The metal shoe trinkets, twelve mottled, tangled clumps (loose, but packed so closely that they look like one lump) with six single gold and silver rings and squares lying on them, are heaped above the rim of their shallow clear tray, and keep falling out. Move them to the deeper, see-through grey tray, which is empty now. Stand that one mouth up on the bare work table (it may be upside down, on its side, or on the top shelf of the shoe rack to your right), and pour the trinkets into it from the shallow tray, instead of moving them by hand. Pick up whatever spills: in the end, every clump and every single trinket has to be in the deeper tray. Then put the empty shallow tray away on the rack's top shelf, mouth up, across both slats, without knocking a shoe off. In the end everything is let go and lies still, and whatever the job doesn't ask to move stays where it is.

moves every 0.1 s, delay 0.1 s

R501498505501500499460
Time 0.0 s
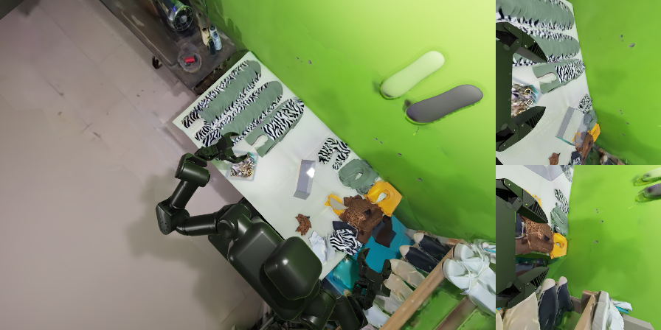C584 R649773180551528581585499447095e553795101 L498776302576558528536498407095e418766215

R502496509502500498460
R502493515503500496460
R503492518503501495475e505495489
R503488531505500493492e511495488
R504487539505500491500
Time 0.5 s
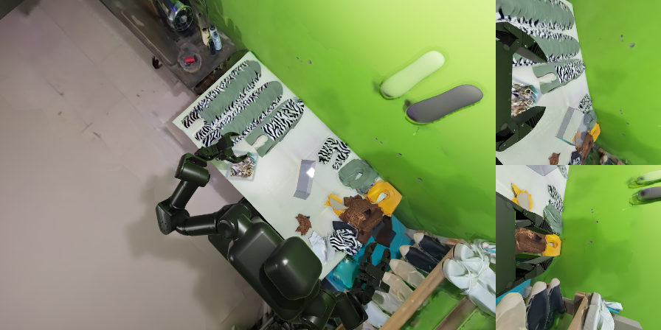C584 R650769186554520581584496445052e555795101 L498776302576558528536498407095e418766215

R504481552507499488500
R504476560509499486500e534504507
R503476564509498485500e542503510
R503478565508498484500
R503477566508497483500
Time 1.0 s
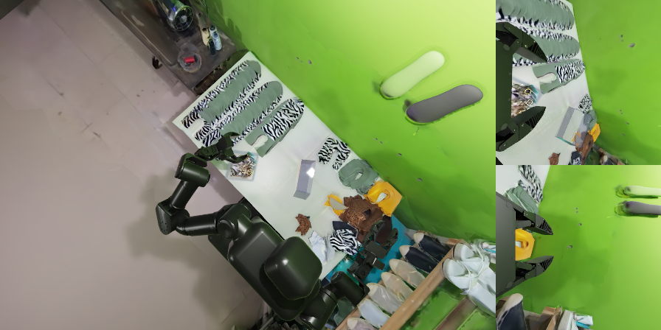C584 R654757213557495582580482443051e569796105 L498776302576558528536498407095e418766215

R501476566508496482500
R501477565507496481500
R501478566506495480500
R498480566504492476500e547489544
R495481565503490473500e548482546
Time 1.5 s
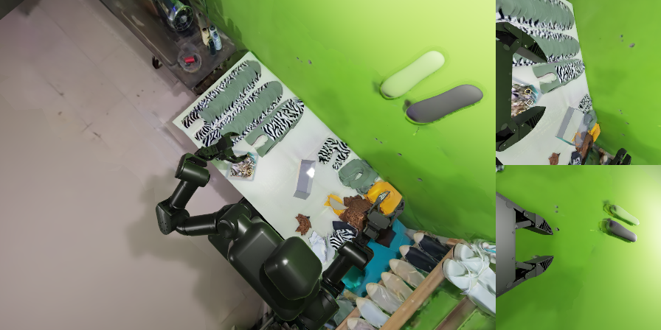C584 R655744246543465583573461445051e590797124 L498776302576558528536498407095e418766215

R488491552501486472500
R482498540499483472500
R476511519496482473500
R470519505495480474500
R463531491494480476500
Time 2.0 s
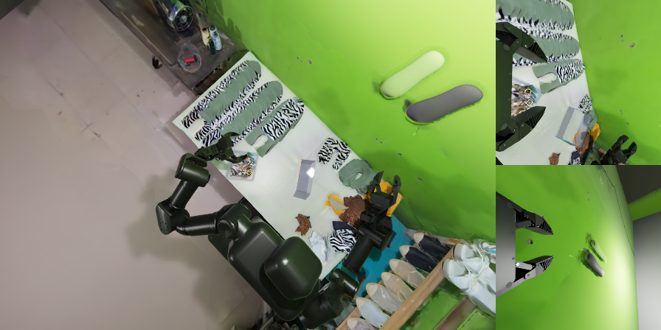C584 R646740265501453588560430462051e609787140 L498776302576558528536498407095e418766215

R458536483493480477500
R454541478493483478500
R455540477494485479500
R452540478495488480500
R452539481496491480500
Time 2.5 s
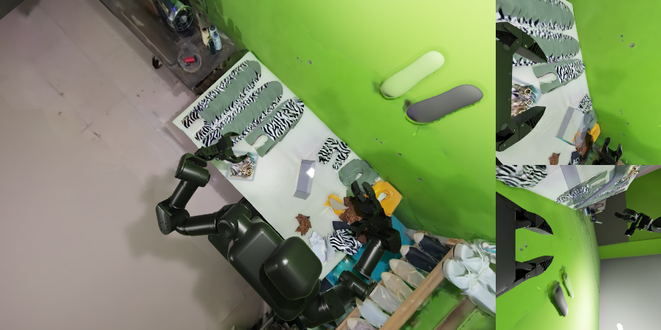C584 R622759256454473585533406489051e618778140 L498776302576558528536498407095e418766215

R448538484496494479500
R449537488496497478500e481518477
R453532493496500480500e479519479
R459525498497502483500
R467518501498502486500
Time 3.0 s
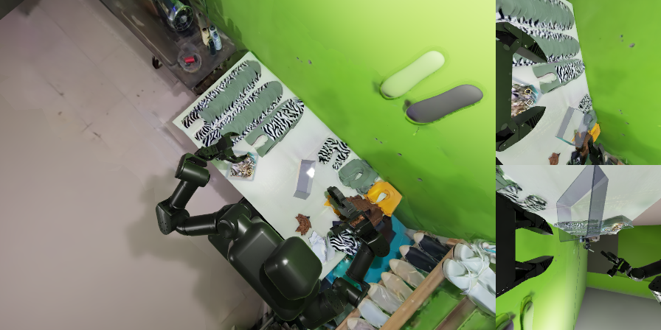C584 R595782251443505582492400501051e611785129 L498776302576558528536498407095e418766215

R474513502498502488500
R484507502499502492500
R489503501500501496500
R496502501
hold
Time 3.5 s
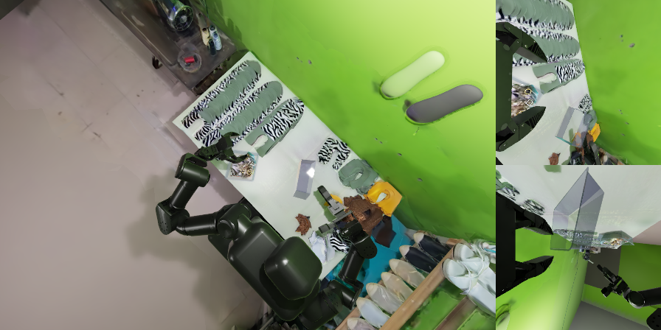C584 R586787252448516584477403504051e606788126 L498776302576558528536498407095e418766215

hold
hold
R496500506
R492500511
R487500518500498500500
R484501523
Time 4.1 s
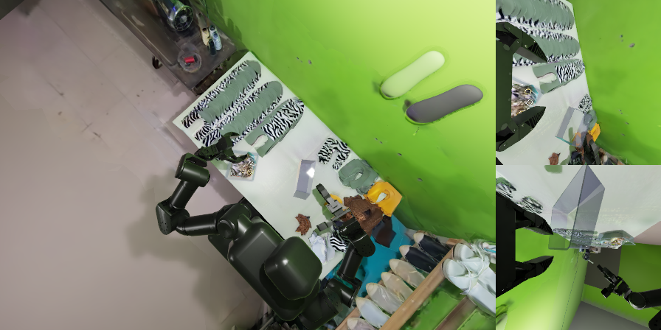C584 R584787254448516584477403504051e605789127 L498776302576558528536498407095e418766215

R480502523500498500500
R478503520
R484503515500500500476
R489502510500500500476
R495502504499500500460
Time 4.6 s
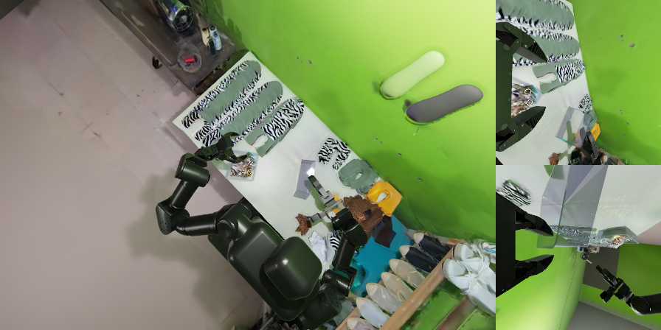C584 R575788265446516582476403503040e603792137 L498776302576558528536498407095e418766215

R499501501499500500467
R501500500500500500478
R500501500500500499495
R500503500
R500503500
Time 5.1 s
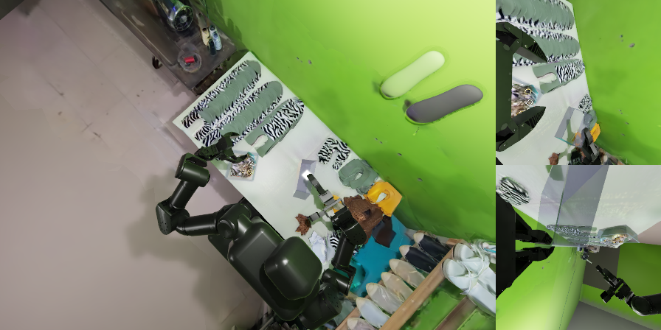C584 R574788265446516583477403503003e602792138 L498776302576558528536498407095e418766215

R500503500
R500503500
R500502500
R500502500
R500502500
R500502500
R500502500
R500502500
R500502500
R499496500 L499507500499503501500
R498490500500499498498 L498514500497507502500
R489485499502496491498 L496527500494512505460
R481480499505493486498 L494536500493516507460
R472481498507490480498 L492546499491520508460
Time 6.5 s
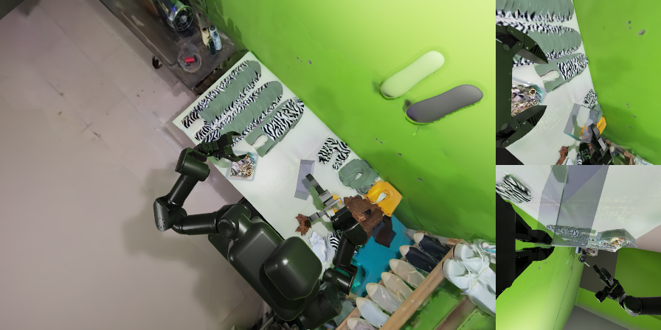C584 R572786265445522581467406503003e604790140 L497783302576563515523496403084e416761220

R467486497507488475498 L491552499489523509460
R463491495507487473498 L492547499490520508460
R463495495507487473498 L493540500492516507471
R463503494507486473498 L494528500494511505483
R464507493508486473498 L496519500496507504494
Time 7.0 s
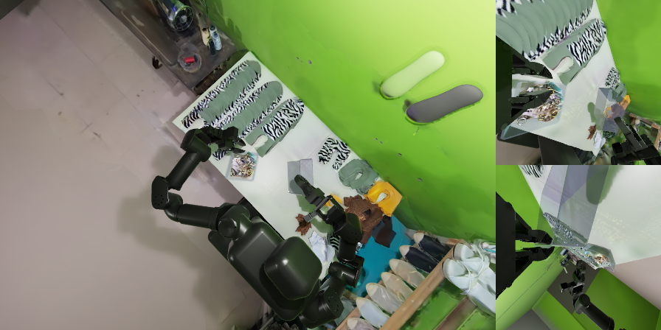C584 R556785263444542572429431485003e609785150 L494804301567572480490482402025e414752237

R467515492507487473498e508486520 L497510500498503502500
R467519491507486473498e507485521 L499504499
R470527490507486472498
R471530490506486473498
R474532490505487475498
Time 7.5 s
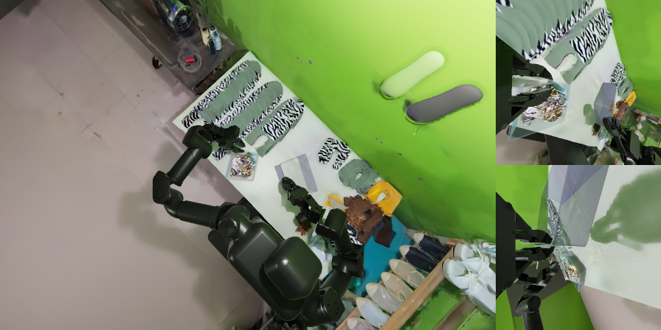C584 R542798260456561566411477461003e611779161 L493807301564573475486480403022e415751241

R478531491505488477498
R483529492504490483498e502489513
R487525494503492487498e504490510
R493519495502495491498
R493512496501497496498
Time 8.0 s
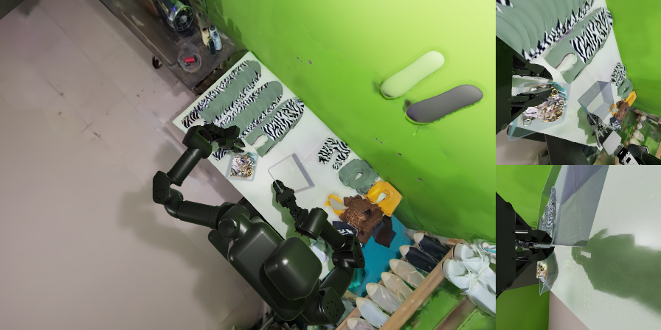C584 R535814258469570565416511447003e610776168 L493807301564573475486480403022e415751241

R496509498
R496508499
R498505499e503497501
R498504498e503496502
R499503497
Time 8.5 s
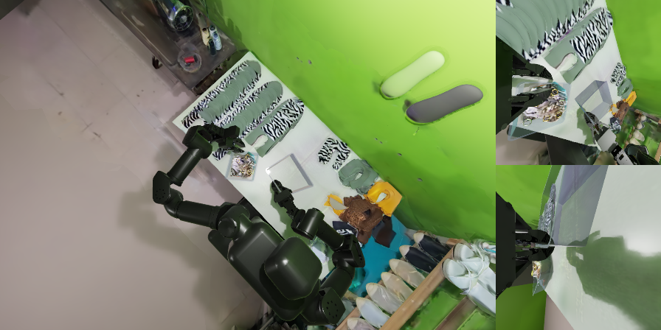C584 R534817258469569566417514446003e611776168 L493808301564573475486480403022e415751241

R499503497
R499502497
R499502497
R499503497
R499502497
R500501499499500500534 L496506502
R500499500500500500534 L493513504
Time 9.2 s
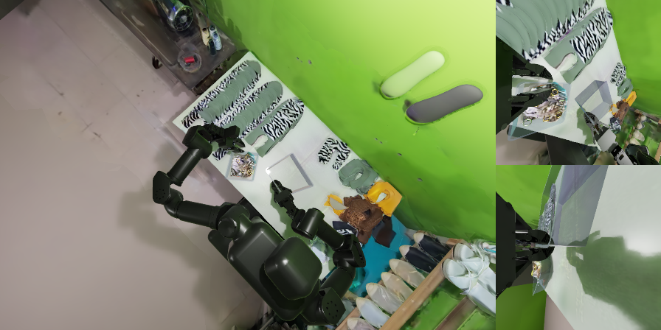C584 R534817257469569565417514446006e611775168 L493808301564573475486480403022e415751241

R499497502501500500527 L494518502500499500500
R499496502501500500511 L498519499
R497487501 L499519497
R496478500 L499520497
R496459501502500502500 L500517497
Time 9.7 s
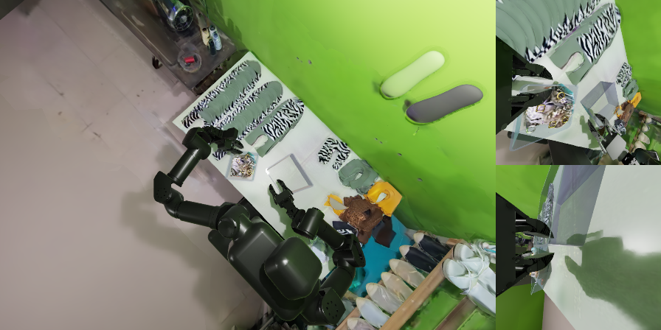C584 R534816256470571564417514446036e611774168 L491817301564573475486480403022e415752240

R498448500501500503500e507480515 L500514497
R515445499497503512500e522474500 L500507498500499500489
R532448498493505520500 L500502497500499500489
R550453496486509525500 L501500498500500499482
R555454494481511529500 L500499500500500500487
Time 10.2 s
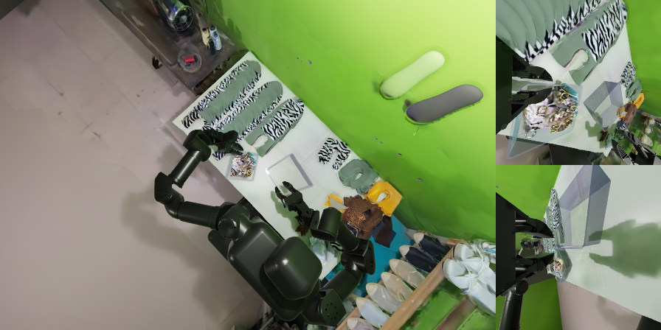C584 R539797253460570559415495448036e618767168 L490822299564573476487479403014e416754239

R560460494477514528500 L500499501500499500494
R559466493474515526500
R556471492472516523500
R555476491470517520500
R549483489470518517500
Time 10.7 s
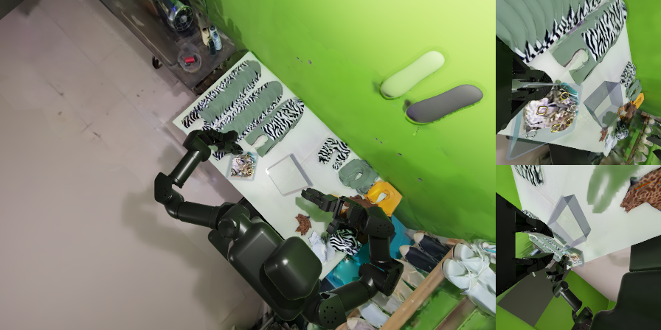C584 R565777246435565540425435484036e630752157 L490822299564573476487479403003e416754239

R546487489470519515500
R542491488470520514500
R540493488470522513500
R536496486470524513500
R533498486471525512500
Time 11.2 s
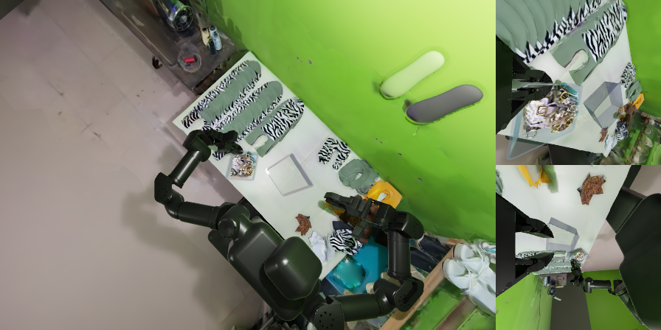C584 R589769238427561530460426554036e636736145 L490822299564573476487479403003e416754239

R528499486472526512500
R526500486474527512500e501496459
R524502486476529512500e498498457
R522503488478530513500
R520505490481531513500
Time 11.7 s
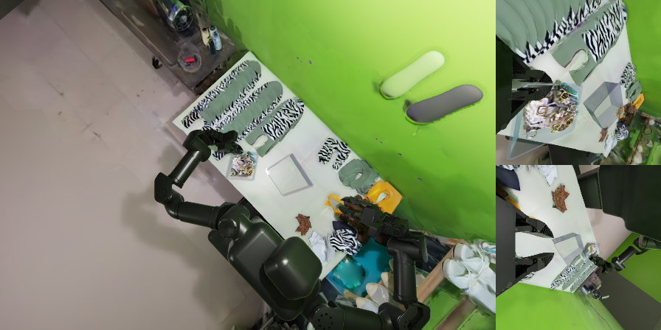C584 R606770232429560538515460590036e637732125 L490822299564573476487479403003e416754239

R519507491482531513500
R515508492485528512500
R512507494489524510500
R508505496492518507500
R506504497495514505500
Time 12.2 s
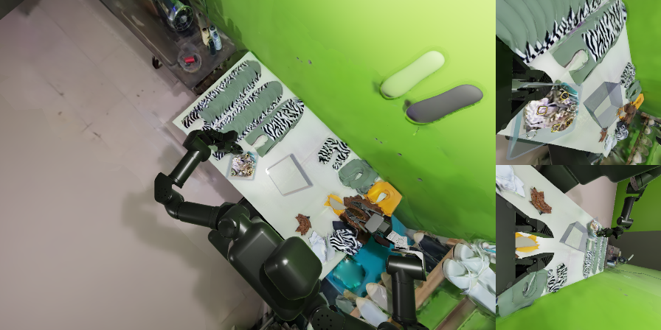C584 R616775228441558556566494575036e633729110 L490822299564573476487479403003e416754239

R503501499497509504500e497504492
R501501499498505502500
R499499501
R498498500
R498498501
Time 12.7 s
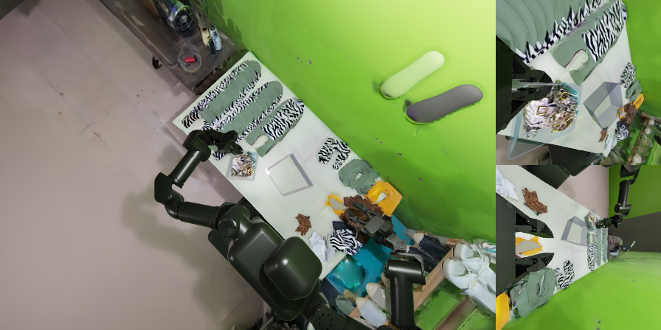C584 R618776227446558561575500566036e632730106 L490822299564573476487479403003e416754239

R498498501
R498498501
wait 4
L500493500
L500485500
L505474500501502500499
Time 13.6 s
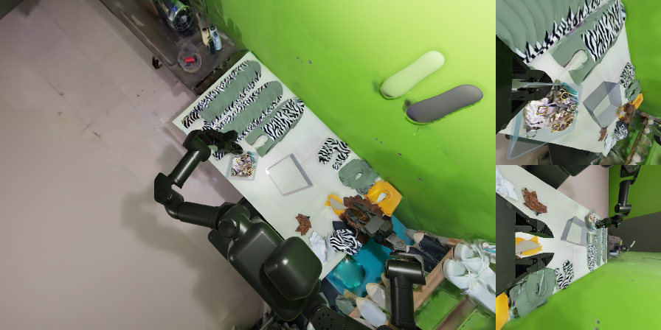C584 R618776227446558561575500566036e632730106 L490820299564573476487479403003e416753239

L510468500501503500499
L525470501500507500499
L538475501500510500499
L547482501501512500499
L549490500501513500499
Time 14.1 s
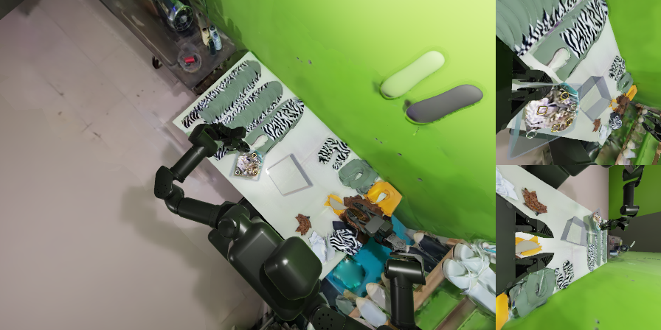C584 R618776227446558561575500567036e632730106 L502806299561573469477479405003e418749248

L550493499500513500499
L549492500500512501499
L548492500500512501499
L548493500501513500499
L547495500501513500499
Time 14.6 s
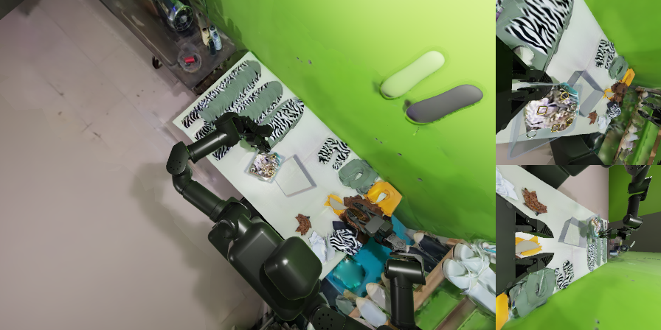C584 R618776227446558561575500567036e632730106 L526802298554573457457479412003e429741269

L547495500501512500499
L547497500502512500499
L546499499502513500499
L546501498503513500499
L548500498503512499499
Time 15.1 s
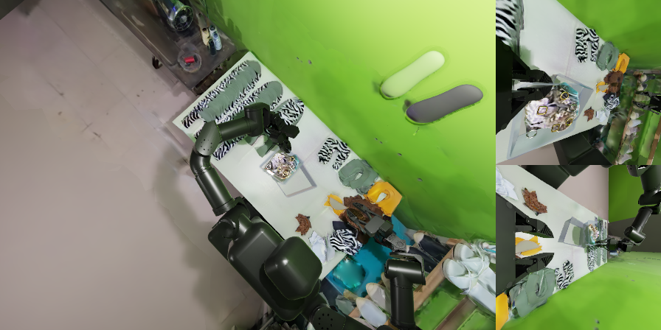C584 R618776227446558561575500567036e632730106 L551798296544572447437482424003e455723288

L549500498503512498499
L549501498504513497499
L547501497504512497499
L545500497503511498499
L537500498502509498499
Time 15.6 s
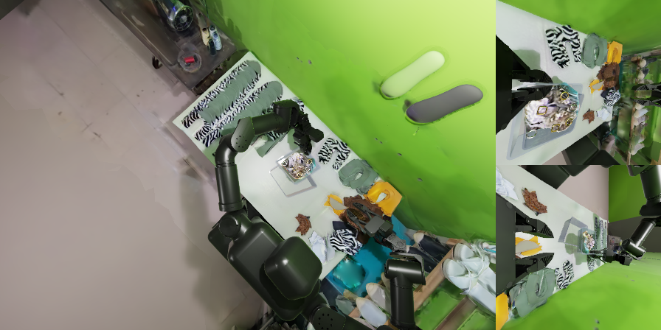C584 R618776227446558561575500567036e632730106 L576798293534574442420489440003e484720293

L531500499502507498499
L520501501502504499499
L515499500502503499499
L507499502
L503500502
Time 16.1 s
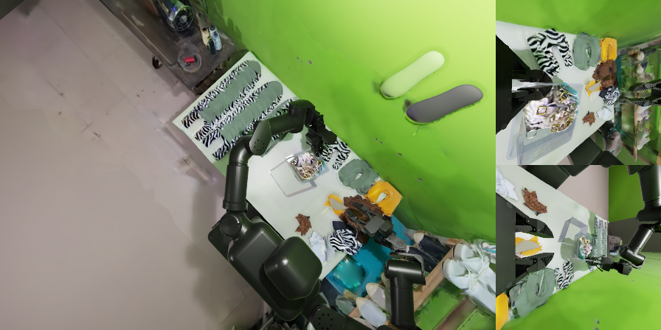C584 R618776227446558561575500567036e632730106 L590797291528575440413493451003e500724291

L501500502
L500500502
L500500502
L501500502
L501500502
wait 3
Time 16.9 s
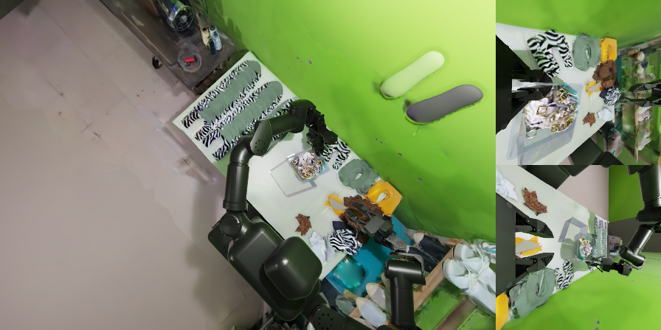C584 R618776227446558561575500567036e632730106 L591797291528575440413493451003e501724291

L502496498502500495499
L504492496505500491499
L506489493506500490499
L510488490506500490499
L508489489506501490499
L506489490506501490499
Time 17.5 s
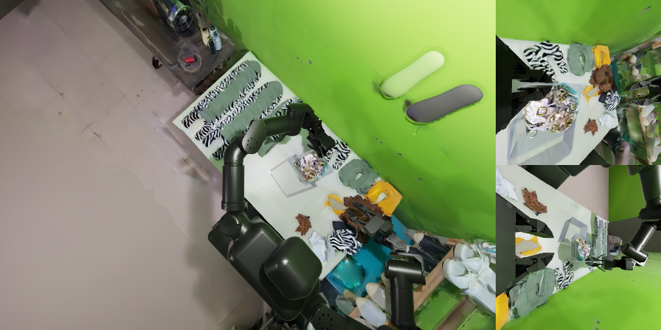C584 R618776227446558561575500567036e632730106 L594794289540575448414511450003e494721292

L501489492506500491499
L497489493506500491499
L495488495506500491499
L495488496505501490499
L495488496505501490499
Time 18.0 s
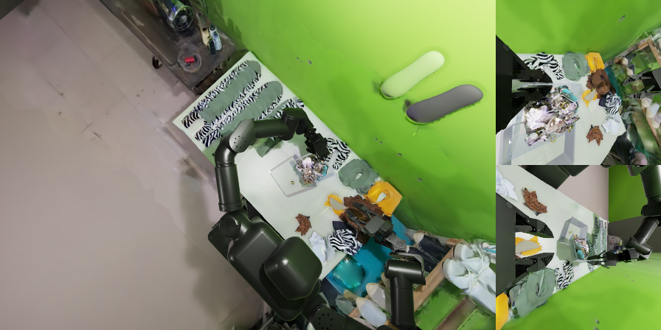C584 R618776227446558561575500567036e632730106 L594789286553573456418532453003e483718293

L495489496505500491499
L495488495505500492499
L495488495505500492499
L495489496505500491498
L495490496505500492499
